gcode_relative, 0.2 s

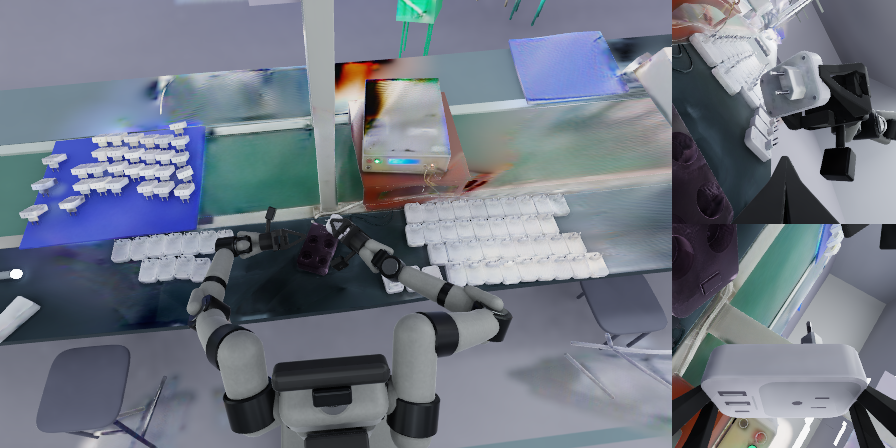R 533 -53 179, 79 51 -34, 2 54 84, 82. L 523 71 156, 4 -100 4, -54 2 84, 0. Camera -138 -11 1255, 54 -2 -84, -7 -100 -2

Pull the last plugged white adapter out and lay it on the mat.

T1 G91 G1 X-8.4 Y-9.5 Z9.3 A9.1 B-6.7 C-0.5 S40.5
T2 G91 G1 X-11.4 Y-17.0 Z19.2 A-7.8 B10.7 C-0.1 S0.0
